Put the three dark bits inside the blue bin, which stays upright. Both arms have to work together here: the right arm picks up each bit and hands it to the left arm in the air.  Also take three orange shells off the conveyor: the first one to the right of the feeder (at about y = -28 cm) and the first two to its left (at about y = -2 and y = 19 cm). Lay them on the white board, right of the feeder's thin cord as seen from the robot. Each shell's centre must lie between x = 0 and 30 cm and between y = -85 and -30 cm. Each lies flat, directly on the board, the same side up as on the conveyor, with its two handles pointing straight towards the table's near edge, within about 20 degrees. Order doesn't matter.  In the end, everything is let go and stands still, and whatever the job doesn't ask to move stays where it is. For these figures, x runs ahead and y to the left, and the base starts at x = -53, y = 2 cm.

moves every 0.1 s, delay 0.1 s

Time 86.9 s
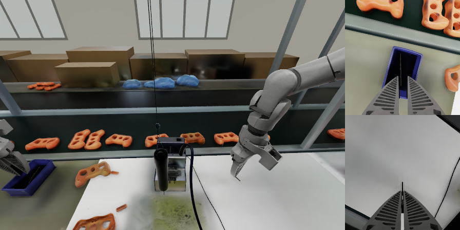C532 R565633344493600504417496445002e620501298 L350625338508599508596490525019e389499282 E500533

R468461527508519510500e507489484
R471457527507522510500e507489483
R474455526506523510500e507489483
R479454523504523510500e507490482
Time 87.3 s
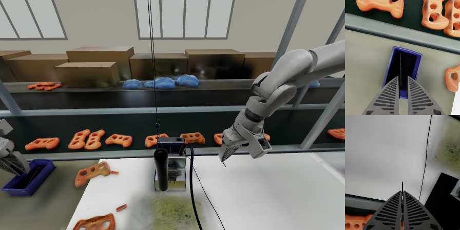C532 R552618352482597515406487470002e623497292 L350625338508599508596490525019e389499282 E500533

R483455518502523510500e507492482
R488457514501523509500e507493482
R491461508499522508500e507494483
R493465503498519507500e506496485
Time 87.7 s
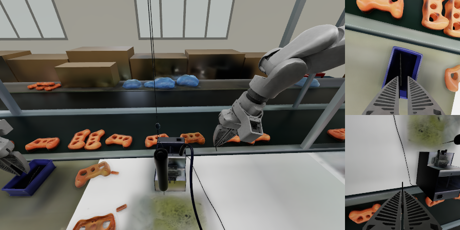C532 R545600357475594522403474501002e626494285 L350625338508599508596490525019e389499282 E500533

R496471500497516506500e505497487
R497478498497513504500e504498490
R499484498498510503500e503499492
R499490499499506502500e502499495
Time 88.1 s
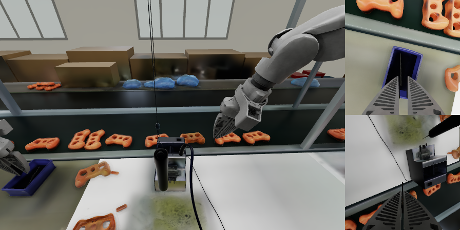C532 R543590355473593523408468522002e628492281 L350625338508599508596490525019e389499282 E500533

R501496501500503501500e501499498
hold
hold
hold
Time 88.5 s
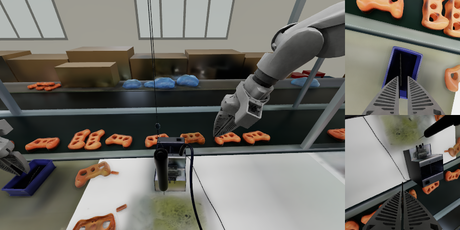C532 R543588355472593523409467525002e628492279 L350625338508599508596490525019e389499282 E500533

hold
hold
hold
L505498506501501499500e500498499
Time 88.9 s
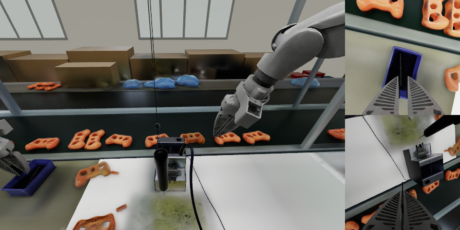C532 R543588355472593524409467526002e628492279 L350625338508599508596490525019e389499282 E500533

L521492522503504497500e503495504
L546485540506508495500e509489511
L574478558508512491500e516483518
L597467571510516488500e522480525
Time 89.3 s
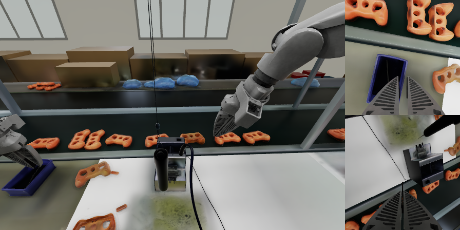C532 R543588355472593524409466526002e628492279 L363622349515598512597483518019e391496285 E500533

L621466567509519485500e528479529
L642465555507521484500e534479531
L659464541506521482500e540479532
L598479519503513489500e526487520
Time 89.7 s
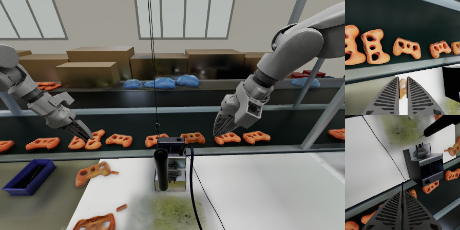C532 R543588355472593524409466526002e628492279 L414608374540590517592461490019e402489295 E500533

L600481505501513488500e529490520
L638474495499516482500e540489525
L601481494499512488500e530493518
L595485483497511489500e532495517
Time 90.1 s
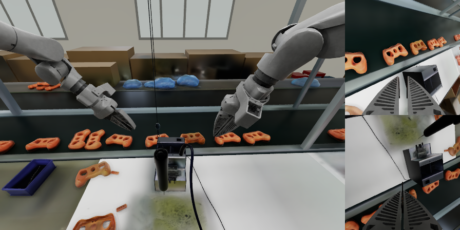C532 R543588355472593524409466526002e628492279 L456599378559580510579445475019e413484303 E500533

L622480469494512484500e542495520
L638477455492514481500e550495521
L617483449491512484500e547497516
L596487450491509488500e542499512
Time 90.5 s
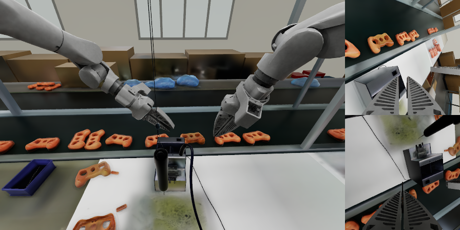C532 R543588355472593524409466526002e628492279 L506590365577564493559426468019e430481311 E500533

L576490456492507491500e535500508
L554493465494505493500e527501505
L531497479496502496500e516501503
L513499491e507500501
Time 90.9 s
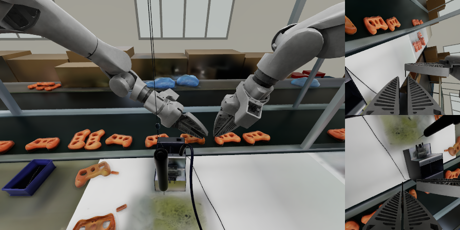C532 R543588355472593524409466526002e628492279 L533586350583553480547416471019e442481314 E500533

L504500498
hold
hold
hold
hold
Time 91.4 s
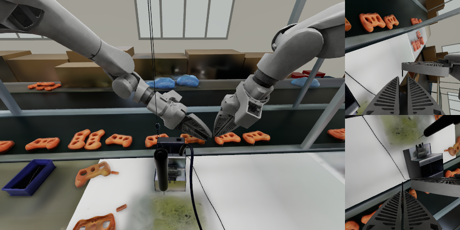C532 R543588355472593524409466526002e628492279 L535586349583552480546416472019e443481315 E500533

L506503499500500500496
L510506498
L511507496
L510506497
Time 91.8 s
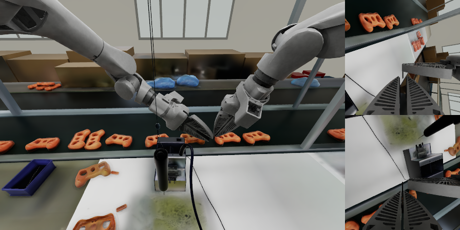C532 R543588355472593524409466526002e628492279 L537587349583552480546416472015e444482315 E500533

L508505497
L507504498
L506503498
L506502498e496505502
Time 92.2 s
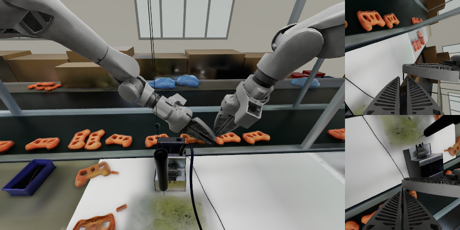C532 R543588355472593524409466526002e628492279 L540589348583552480546416472015e446483316 E500533

L506502498e495505502
L504503498
L502503497500501500495
L501501498500500499495
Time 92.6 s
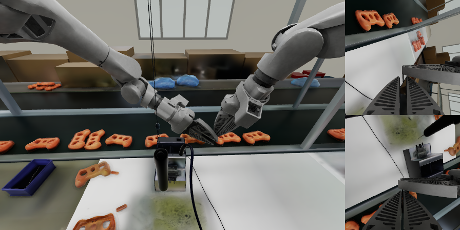C532 R543588355472593524409466526002e628492279 L542590348583552480546416472014e445484316 E500533

L501500499500500500495
L500500499500500500495
L500500500500501500495
hold
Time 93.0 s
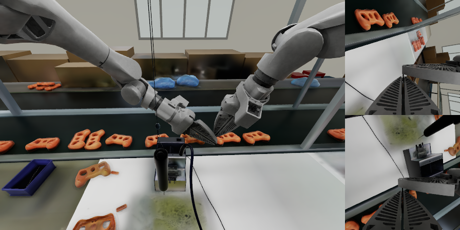C532 R543588356472593524409466526002e628492279 L542590347583552480546416472003e445485316 E500533

hold
hold
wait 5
R500500499499500500512
R500500499499500500512
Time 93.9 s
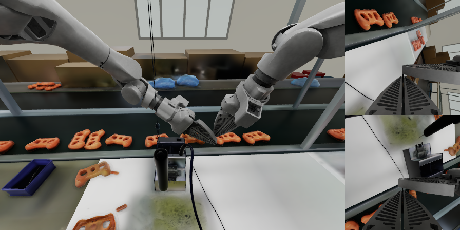C532 R543588356472593524409466526003e628492279 L542590347583552480546416472002e445485317 E500533

R499500499500500500509
R498500499
hold
R500499502
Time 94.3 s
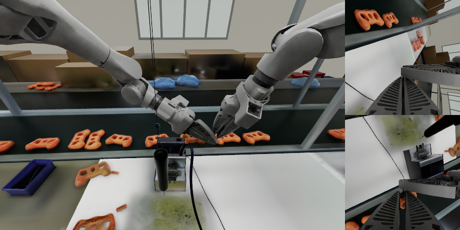C532 R543589355472593523409467526013e628492279 L542590347583552480546416472002e445485317 E500533

R500499502
R501494501
R503488499
R504485496
R504486494
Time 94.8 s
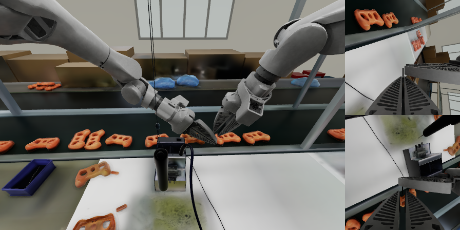C532 R543585355473593524409467526013e629492278 L542590347583552480546416472002e445485317 E500533

R502492496e504508497
R501497497e503508500
R500502497
R500503497
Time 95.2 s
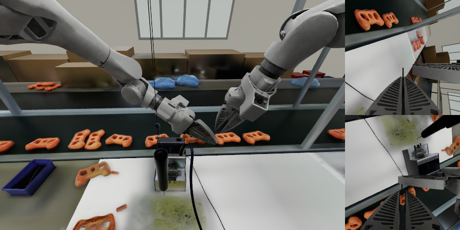C532 R544582355472593525410466526013e630493277 L542590347583552480546416472002e445485317 E500533

R500503497
R500503497
R500502498
R501501498
R501501499
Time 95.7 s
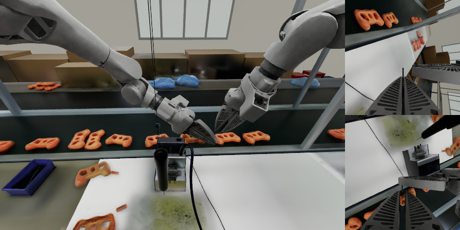C532 R544582354472593524410466526013e630493277 L542590347583552480546416472002e445485317 E500533

hold
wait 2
L495500503501499501500e497499499
L480502514503498502500e489498498
L458504531506497505500e479498496
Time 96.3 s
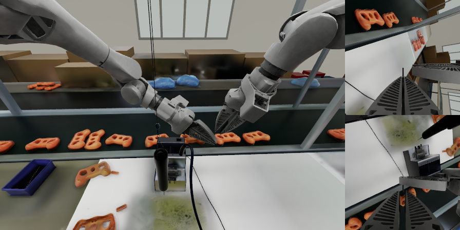C532 R544583354472593524409467526013e630494277 L541591348583553480546416471002e443485316 E500533

L434507546508495509500e470497493
L410509556510492512500e462497489
L387511560511489514500e455497485
L367513558510487516500e450500480
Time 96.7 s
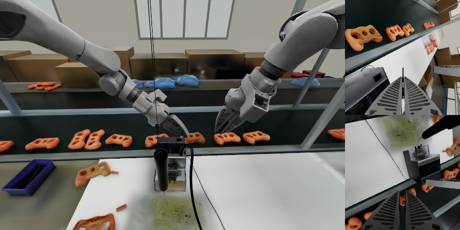C532 R544583354472593524409467526013e630494277 L511595364575566492560428466002e432484313 E500533

L349515549508484518500e447504477
L333520534505481520500e447507472
L397510517503488512500e468505482
L394512504501487512500e469507480
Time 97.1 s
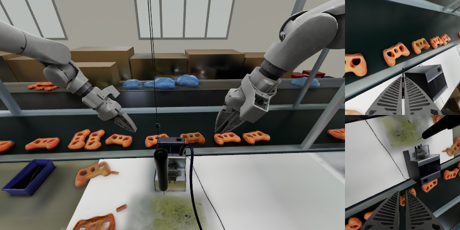C532 R544583354472593524409467526013e630494277 L453603379555583511582449474002e413485304 E500533

L356522489499482517500e462512472
L395516489499486511500e472510479
L404515476497486509500e474512479
L377523457494482513500e470516473
